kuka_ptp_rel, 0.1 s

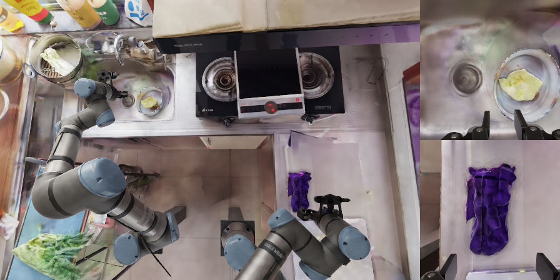R joints -135 -67 -137 -58 97 -45, 158 -520 332, 17 0 -99, 0 -100 0, 87. L joints -65 -122 -96 -39 84 25, 698 370 240, 25 0 -97, -1 -100 -1, 30. Camera 282 -189 1309, 16 9 -98, 0 -100 -9

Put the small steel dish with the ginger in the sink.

END
